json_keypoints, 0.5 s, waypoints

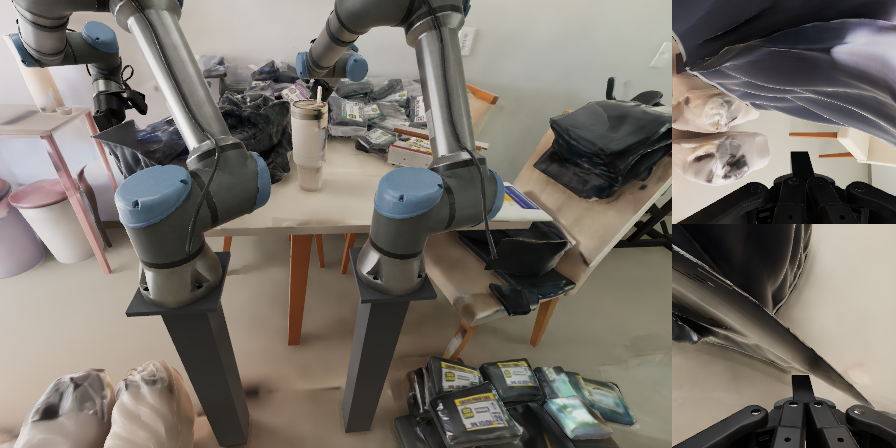R 696 -40 106, -6 54 -84, 98 20 6, 0. L 406 488 115, -78 -22 -58, -60 4 80, 0. Camera -474 -13 497, 80 -13 -59, -12 -99 6
{"right": {"points": [703.2, -104.6, 207.4, 686.3, -42.0, 105.9, 705.9, -38.0, 107.1]}, "left": {"points": [499.8, 514.0, 184.9, 399.8, 488.2, 122.9, 411.9, 487.4, 107.0]}}

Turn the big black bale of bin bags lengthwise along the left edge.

{"right": {"points": [714.9, -95.5, 209.0, 699.5, -32.1, 107.7, 719.5, -28.1, 109.3]}, "left": {"points": [487.1, 510.4, 183.9, 387.4, 481.4, 122.9, 399.5, 480.8, 106.7]}}
